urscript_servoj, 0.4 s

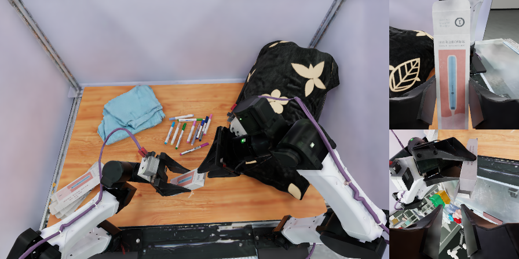R joints 46 85 112 -80 -23 64, 142 -19 377, 10 69 -72, -13 -71 -69, 28. L joints -31 64 25 61 67 -20, 144 30 273, -16 -98 14, -99 16 2, 48. Camera -34 21 902, 49 -2 -87, -2 -100 1
servoj([0.8089, 1.4765, 1.9634, -1.3876, -0.4079, 1.1246]) # right
rq_move(174) # right
servoj([-0.5461, 1.1190, 0.4296, 1.0614, 1.1637, -0.3554]) # left
rq_move(117) # left

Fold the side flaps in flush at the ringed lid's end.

servoj([0.7939, 1.4992, 1.9498, -1.3703, -0.4145, 1.1083]) # right
rq_move(173) # right
rq_move(148) # left
